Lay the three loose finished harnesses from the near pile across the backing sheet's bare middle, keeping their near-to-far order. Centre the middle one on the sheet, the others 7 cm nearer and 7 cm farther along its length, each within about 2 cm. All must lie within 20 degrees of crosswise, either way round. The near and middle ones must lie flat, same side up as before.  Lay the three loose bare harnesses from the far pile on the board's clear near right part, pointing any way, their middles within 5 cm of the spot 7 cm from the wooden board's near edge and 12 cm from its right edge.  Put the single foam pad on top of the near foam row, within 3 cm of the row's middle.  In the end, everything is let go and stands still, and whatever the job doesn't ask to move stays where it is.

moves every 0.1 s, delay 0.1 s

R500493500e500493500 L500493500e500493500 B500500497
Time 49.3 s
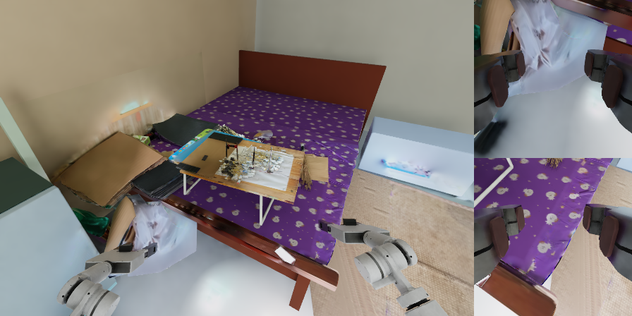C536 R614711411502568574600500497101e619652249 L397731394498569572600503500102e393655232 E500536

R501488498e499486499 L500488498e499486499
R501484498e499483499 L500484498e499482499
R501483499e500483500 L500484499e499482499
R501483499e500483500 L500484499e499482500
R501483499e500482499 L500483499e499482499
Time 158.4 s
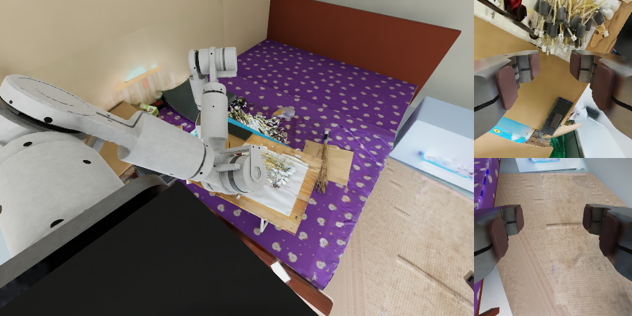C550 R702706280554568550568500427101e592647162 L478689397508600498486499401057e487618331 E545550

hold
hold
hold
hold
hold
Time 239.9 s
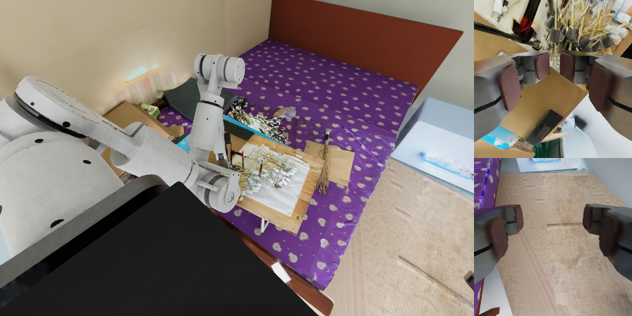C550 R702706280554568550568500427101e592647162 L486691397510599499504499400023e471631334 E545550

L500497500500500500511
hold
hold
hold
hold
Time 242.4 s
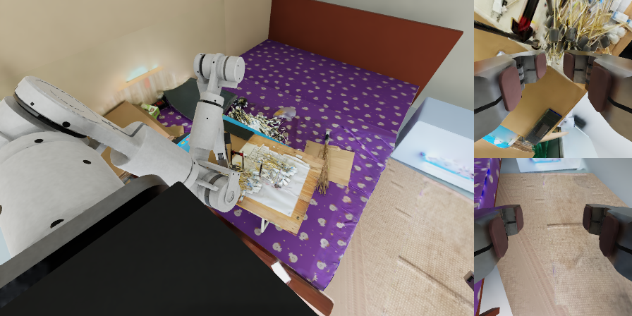C550 R702706280554568550568500427101e592647162 L486690396510599499504499400037e471631334 E545550

hold
hold
hold
hold
hold
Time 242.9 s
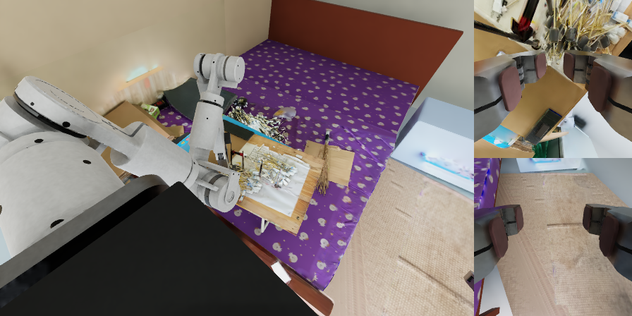C550 R702706280554568550568500427101e592647162 L486690396510599499504499400037e471631334 E545550

hold
hold
hold
hold
hold
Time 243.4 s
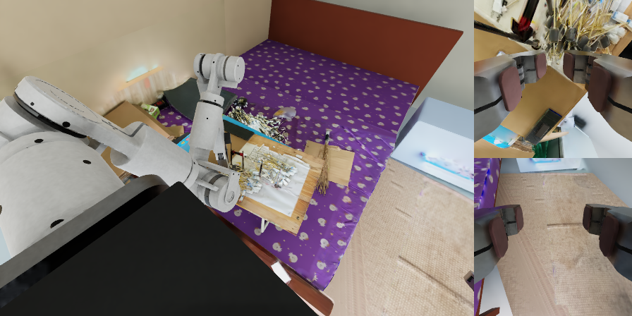C550 R702706280554568550568500427101e592647162 L486690396510599499504499400036e471631334 E545550

hold
hold
hold
hold
hold
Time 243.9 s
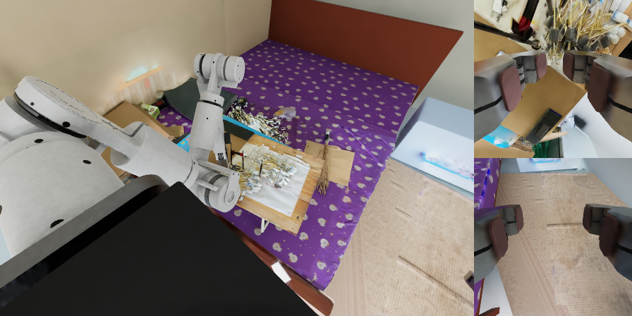C550 R702706280554568550568500427101e592647162 L486690396510599499504499400035e471631334 E545550

hold
hold
hold
hold
hold
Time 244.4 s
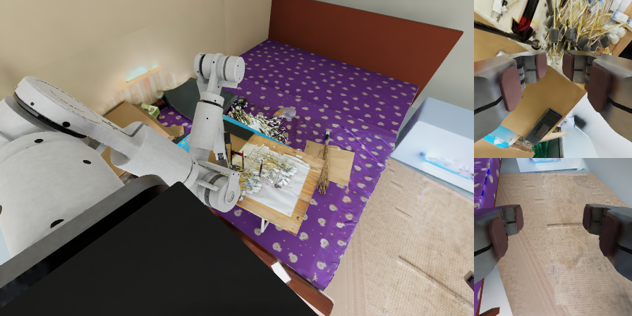C550 R702706280554568550568500427101e592647162 L486690396510599499504499400035e471631334 E545550

hold
hold
hold
hold
hold
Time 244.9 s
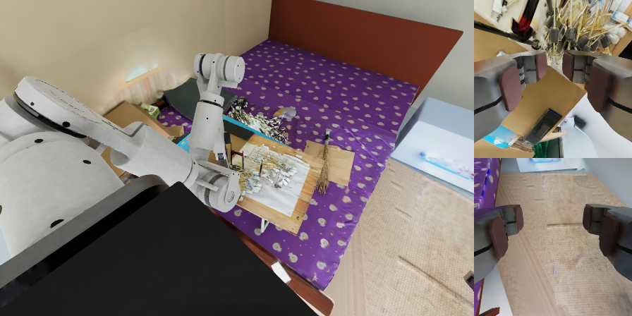C550 R702706280554568550568500427101e592647162 L486690396510599499504499400035e471631334 E545550

hold
hold
hold
hold
hold
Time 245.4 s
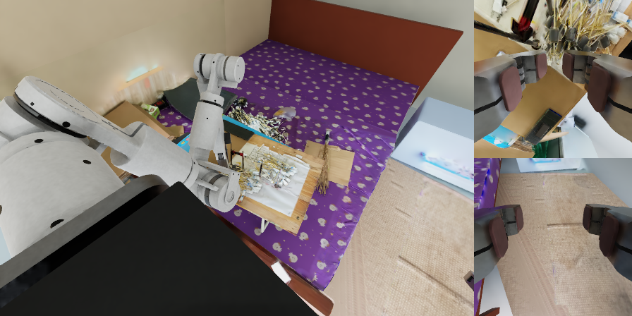C550 R702706280554568550568500427101e592647162 L486690396510599499504499400036e471631334 E545550

hold
hold
hold
hold
hold
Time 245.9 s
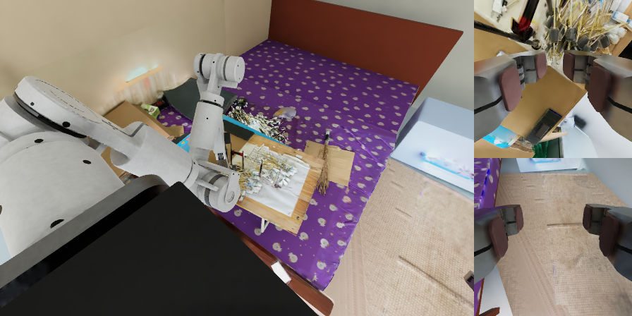C550 R702706280554568550568500427101e592647162 L486690396510599499504499400036e471631334 E545550

hold
hold
hold
hold
hold
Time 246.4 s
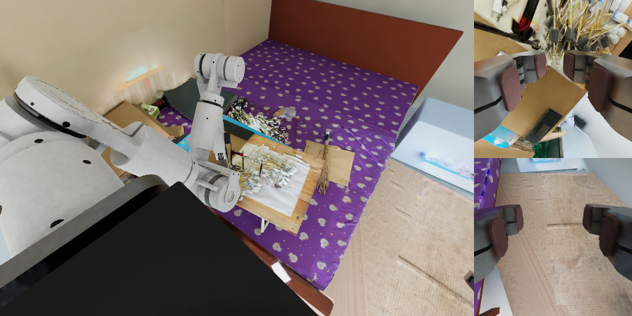C550 R702706280554568550568500427101e592647162 L486690396510599499504499400037e471631334 E545550

hold
hold
hold
hold
hold
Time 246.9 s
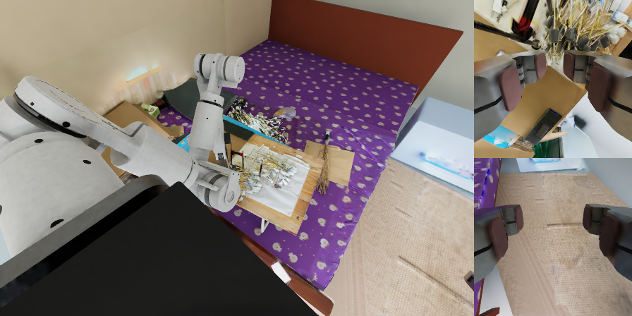C550 R702706280554568550568500427101e592647162 L486690396510599499504499400037e471631334 E545550

hold
hold
hold
hold
hold
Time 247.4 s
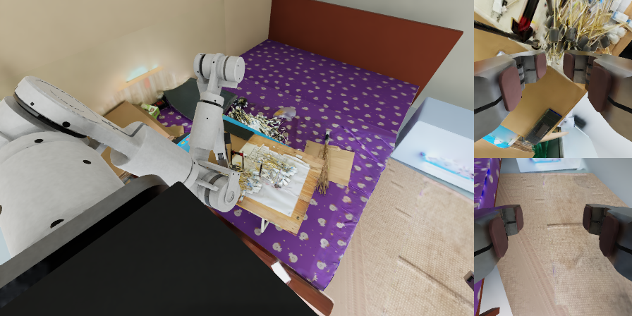C550 R702706280554568550568500427101e592647162 L486690396510599499504499400036e471631334 E545550

hold
hold
hold
hold
hold
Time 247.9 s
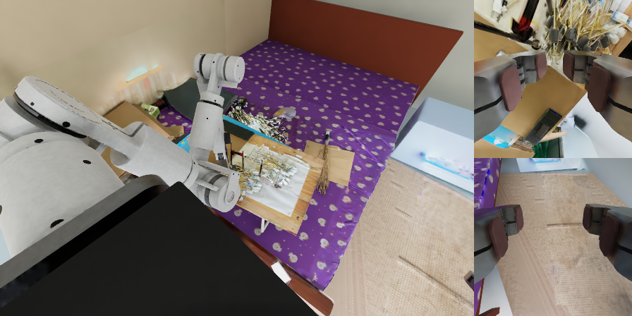C550 R702706280554568550568500427101e592647162 L486690396510599499504499400035e471631334 E545550

hold
hold
hold
hold
hold
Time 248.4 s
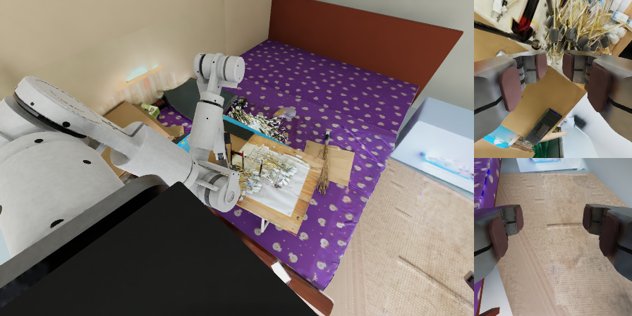C550 R702706280554568550568500427101e592647162 L486690396510599499504499400035e471631334 E545550

hold
hold
hold
hold
hold
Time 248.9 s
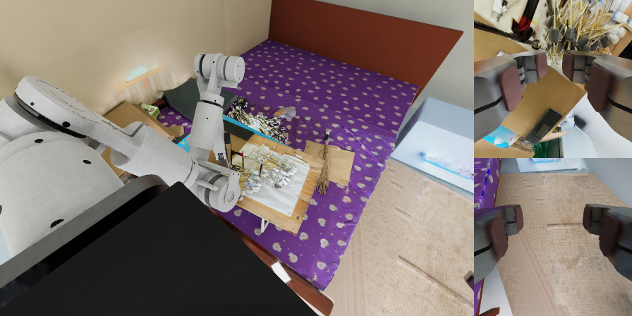C550 R702706280554568550568500427101e592647162 L486690396510599499504499400035e471631334 E545550

hold
hold
hold
hold
hold
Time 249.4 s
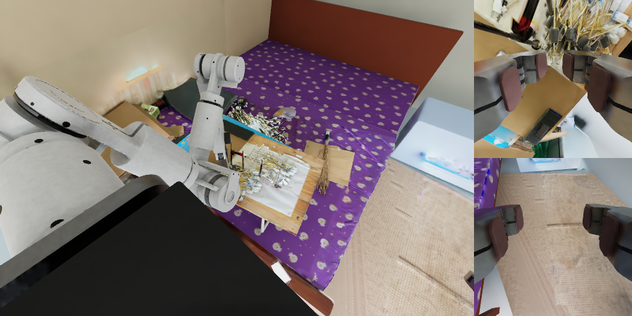C550 R702706280554568550568500427101e592647162 L486690396510599499504499400036e471631334 E545550

hold
hold
hold
hold
hold
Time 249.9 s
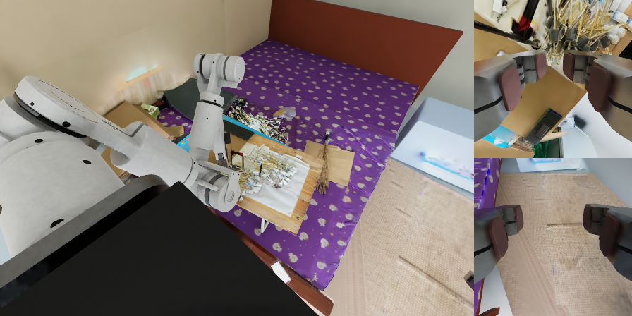C550 R702706280554568550568500427101e592647162 L486690396510599499504499400037e471631334 E545550

hold
hold
hold
hold
L499504500500500500495
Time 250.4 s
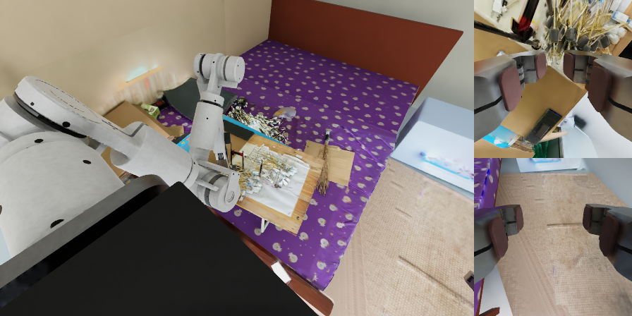C550 R702706280554568550568500427101e592647162 L486690396510599499504499400037e471631334 E545550

L499508500500500500494
L499508501500500500496
L498509500
L499508499500500500505
L500506499
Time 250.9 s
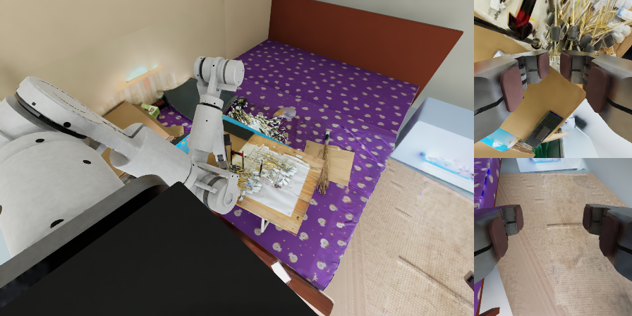C550 R702706280554568550568500427101e592647162 L486693397510599500504499400025e470632333 E545550

L501503499
hold
hold
hold
hold
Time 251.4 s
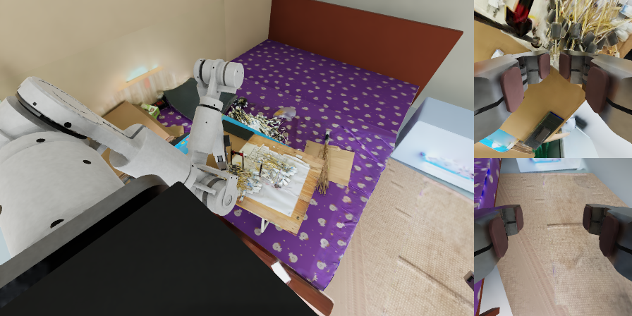C550 R702706280554568550568500427101e592647162 L485694397510599500504499400024e469633332 E545550

hold
hold
hold
hold
hold
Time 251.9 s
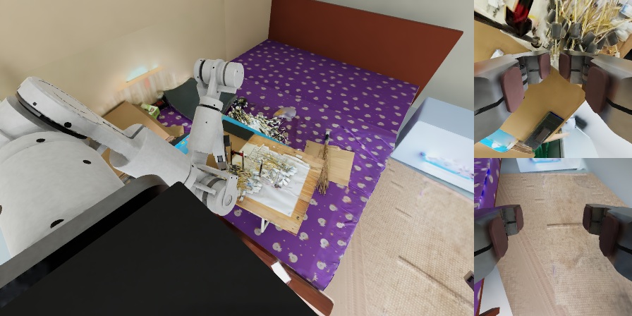C550 R702706280554568550568500427101e592647162 L485694397510599500504499400023e469633332 E545550

hold
hold
hold
hold
hold
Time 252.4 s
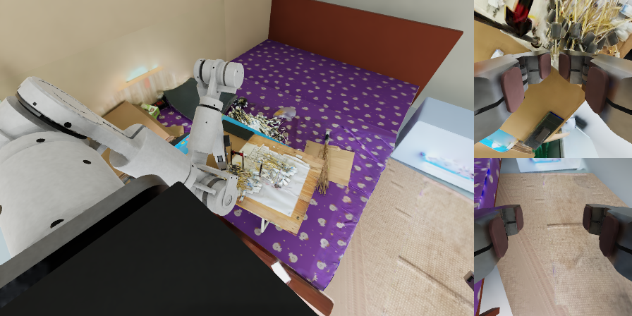C550 R702706280554568550568500427101e592647162 L485694397510599500504499400023e469633332 E545550

hold
hold
hold
hold
hold
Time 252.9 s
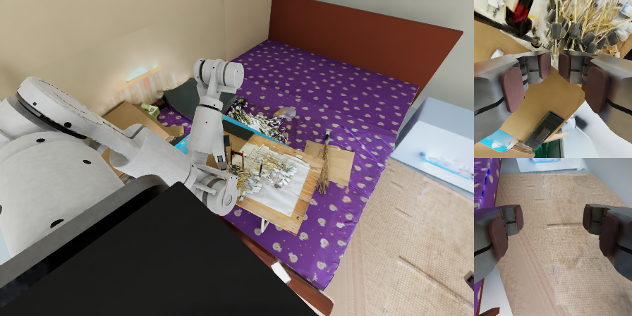C550 R702706280554568550568500427101e592647162 L485694397510599500504499400023e469633332 E545550

hold
hold
hold
hold
hold
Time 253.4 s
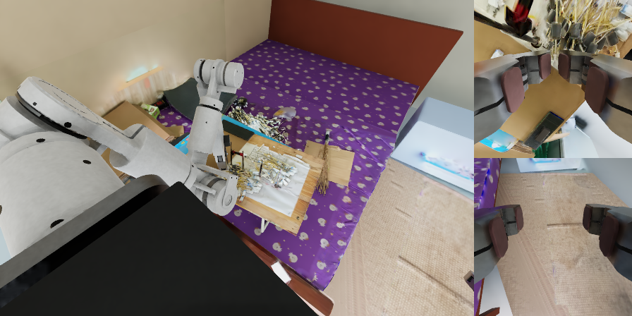C550 R702706280554568550568500427101e592647162 L485694397510599500504499400023e469633332 E545550

hold
hold
hold
hold
hold
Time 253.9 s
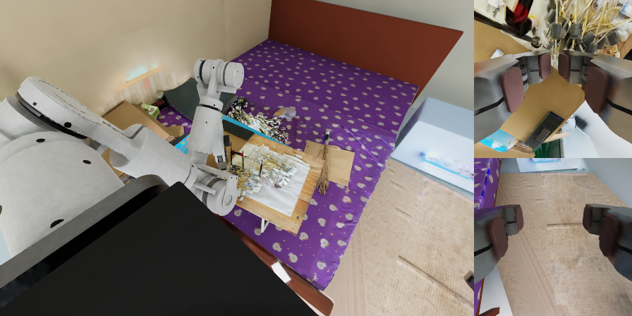C550 R702706280554568550568500427101e592647162 L485694397510599500504499400023e469633332 E545550

hold
hold
hold
hold
hold
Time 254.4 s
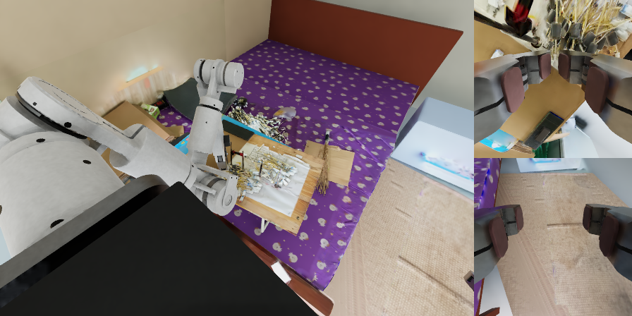C550 R702706280554568550568500427101e592647162 L485694397510599500504499400023e469633332 E545550

hold
hold
hold
hold
hold
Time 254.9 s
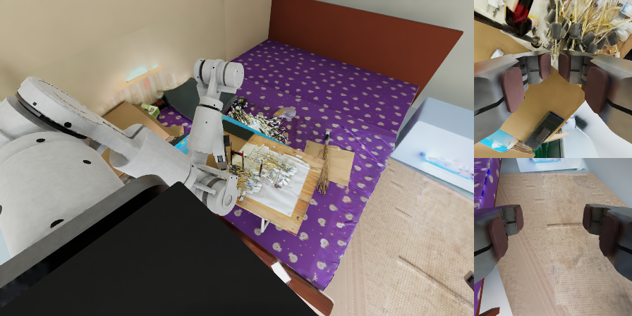C550 R702706280554568550568500427101e592647162 L485694397510599500504499400023e469633332 E545550

hold
hold
hold
hold
hold
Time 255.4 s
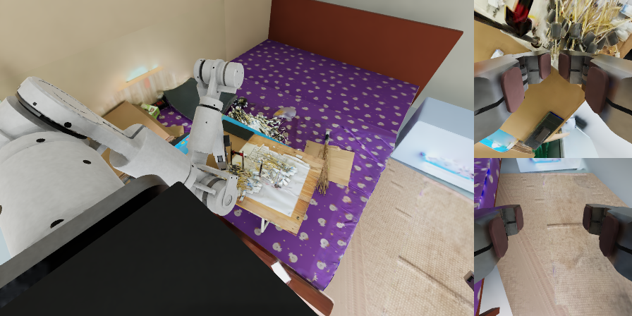C550 R702706280554568550568500427101e592647162 L485694397510599500504499400024e469633332 E545550

hold
hold
hold
hold
hold
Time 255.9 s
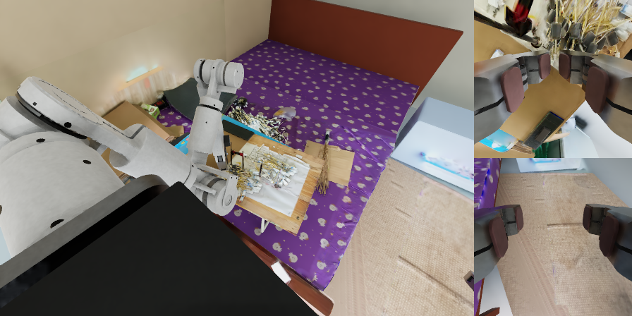C550 R702706280554568550568500427101e592647162 L485694397510599500504499400024e469633332 E545550

hold
hold
hold
hold
hold
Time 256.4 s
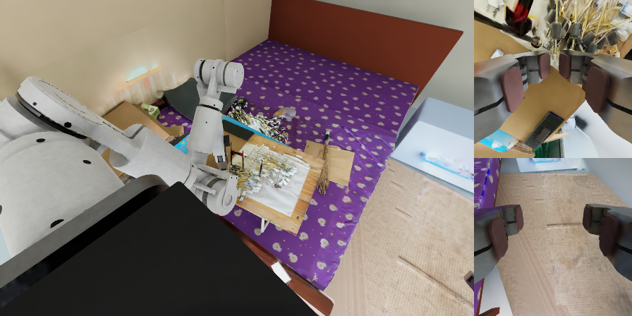C550 R702706280554568550568500427101e592647162 L485694397510599500504499400024e469633332 E545550

hold
hold
hold
hold
hold
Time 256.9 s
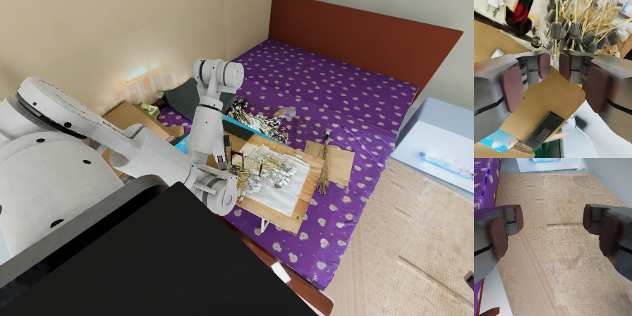C550 R702706280554568550568500427101e592647162 L485694397510599500504499400024e469633332 E545550

hold
hold
hold
hold
hold
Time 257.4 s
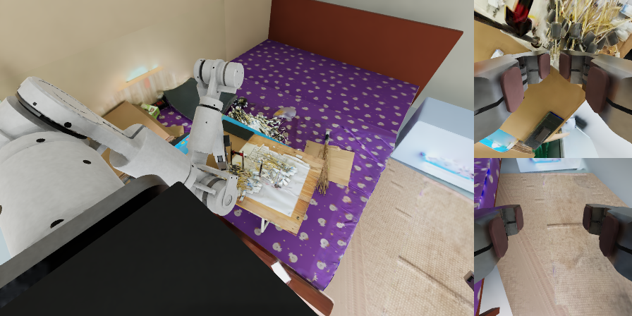C550 R702706280554568550568500427101e592647162 L485694397510599500504499400024e469633332 E545550

hold
hold
L500500500500500500496
L500500500
L500501500
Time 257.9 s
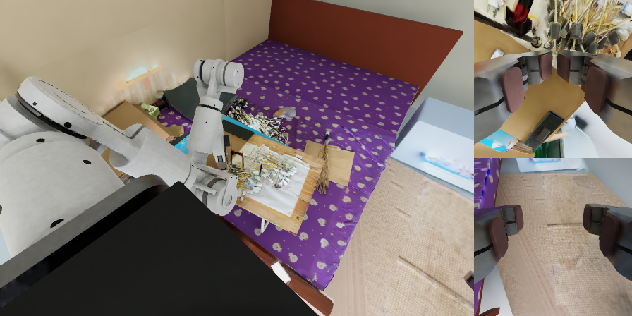C550 R702706280554568550568500427101e592647162 L485694397510599500504499400020e469633332 E545550

hold
L499501500500500500495
L500501500500500500495
hold
hold
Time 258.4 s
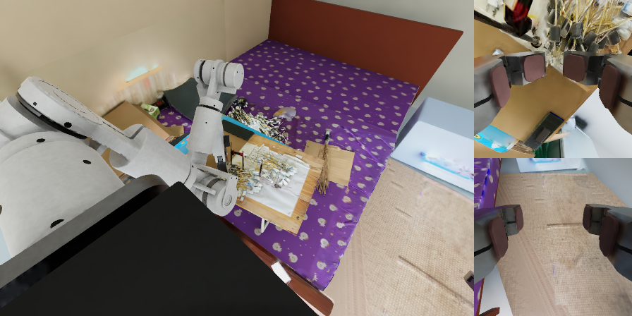C550 R702706280554568550568500427101e592647162 L485695397510599500504499400012e469633332 E545550

L500498500
L500497500
L500495501
L500494500
L500493500500500500505
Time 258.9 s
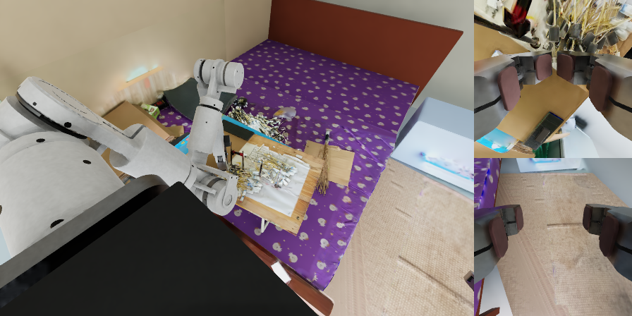C550 R702706280554568550568500427101e592647162 L486694397510599499503499400013e469632332 E545550

L500492501
L501495501
L501498501500500500505
hold
Le496503500
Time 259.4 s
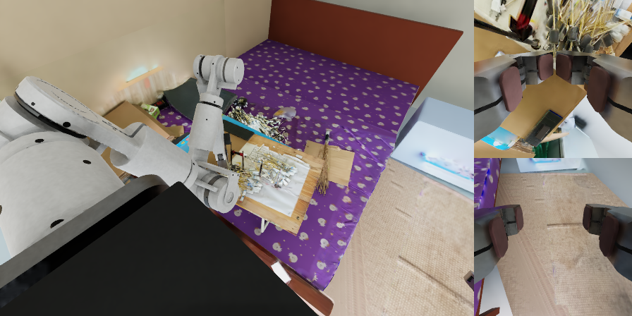C550 R702706280554568550568500427101e592647162 L486692397511599499504499400014e470631334 E545550

Le496503500
hold
hold
hold
L500500500500500500518
L500499500500500500518
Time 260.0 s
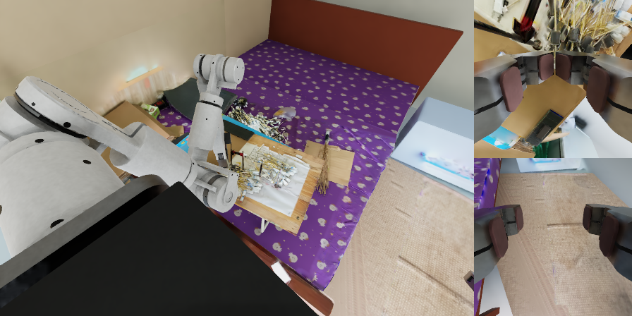C550 R702706280554568550568500427101e592647162 L486691397511599499504499400019e470631334 E545550

L491499499501500500514
L482499499501500500507
L480499499500500500509
L481499500500499500510
L489499500
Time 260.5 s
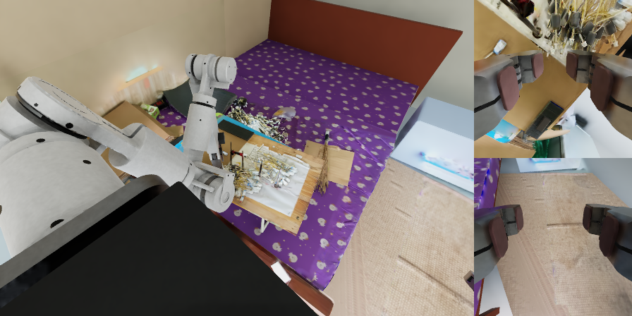C550 R702706280554568550568500427101e592647162 L479691397511599500504500400046e467633335 E545550

L497500500
hold
hold
hold
hold
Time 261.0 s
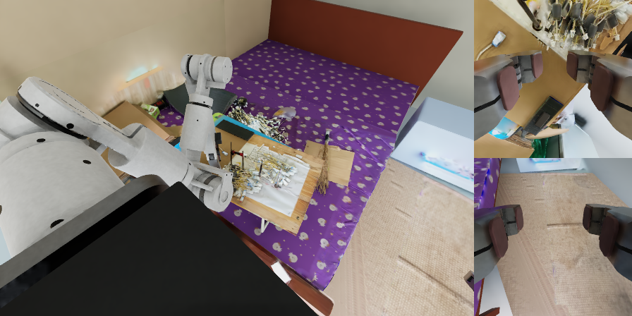C550 R702706280554568550568500427101e592647162 L477691397511599500505500400047e466633335 E545550

hold
hold
hold
hold
hold
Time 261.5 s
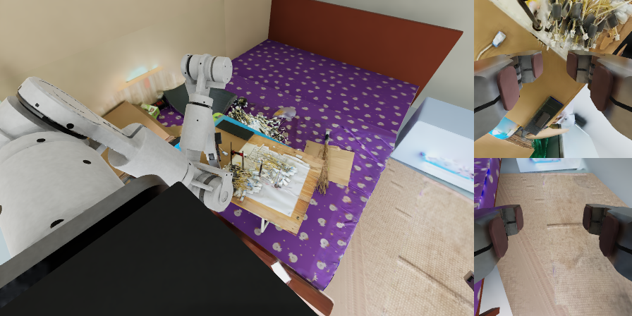C550 R702706280554568550568500427101e592647162 L477691397511599500505500400047e466633335 E545550

hold
hold
hold
hold
hold
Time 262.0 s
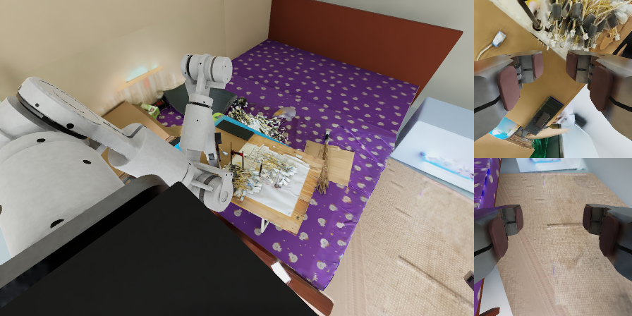C550 R702706280554568550568500427101e592647162 L477691397511599500505500400046e466633335 E545550

hold
hold
hold
hold
hold
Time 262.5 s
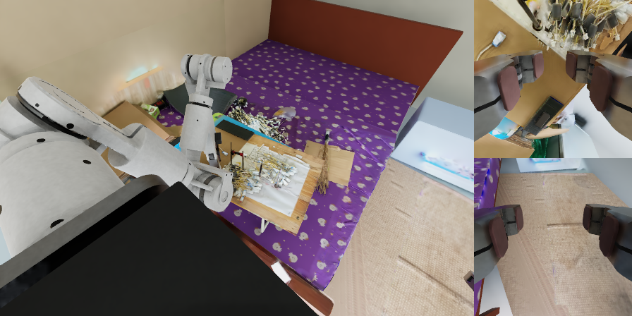C550 R702706280554568550568500427101e592647162 L477691397511599500505500400045e466633335 E545550

hold
hold
hold
hold
hold
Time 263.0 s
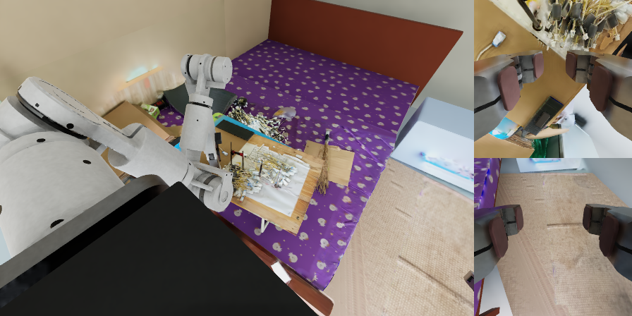C550 R702706280554568550568500427101e592647162 L477691397511599500505500400046e466633335 E545550

hold
hold
hold
hold
hold
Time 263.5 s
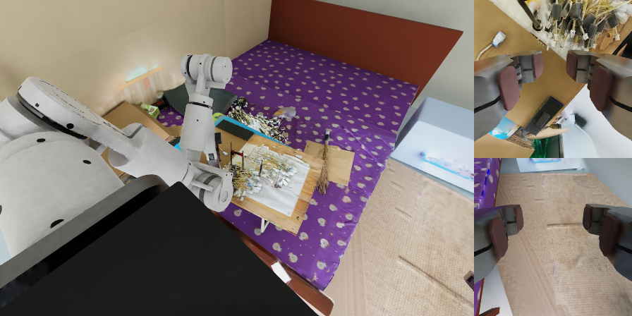C550 R702706280554568550568500427101e592647162 L477691397511599500505500400047e466633335 E545550

hold
hold
hold
hold
hold
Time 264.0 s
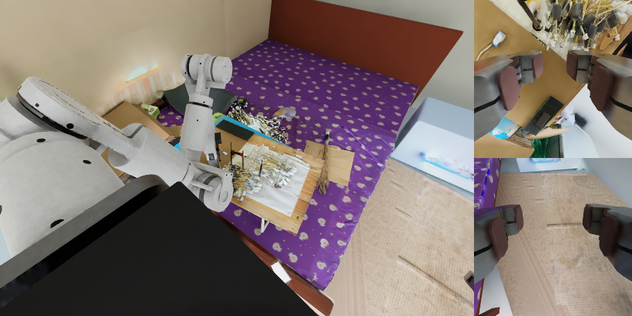C550 R702706280554568550568500427101e592647162 L477691397511599500505500400047e466633335 E545550

hold
hold
hold
hold
hold
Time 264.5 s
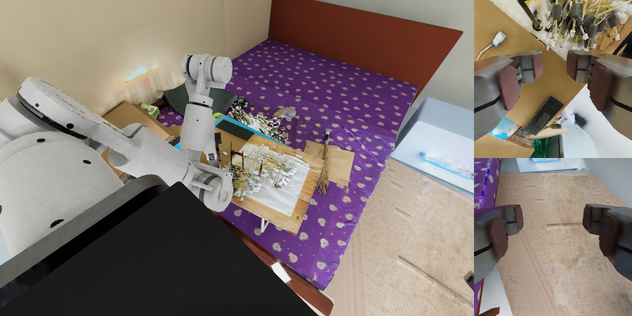C550 R702706280554568550568500427101e592647162 L477691397511599500505500400047e466633335 E545550

hold
hold
hold
hold
hold
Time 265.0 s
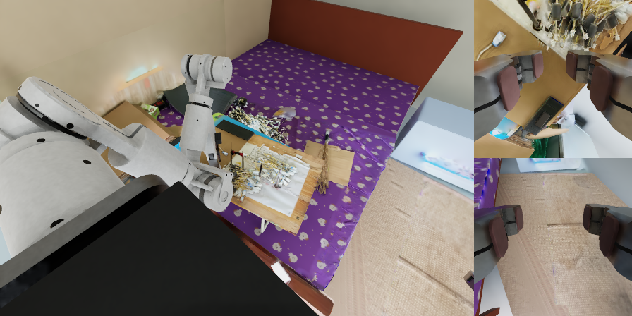C550 R702706280554568550568500427101e592647162 L477691397511599500505500400046e466633335 E545550

hold
hold
hold
hold
hold
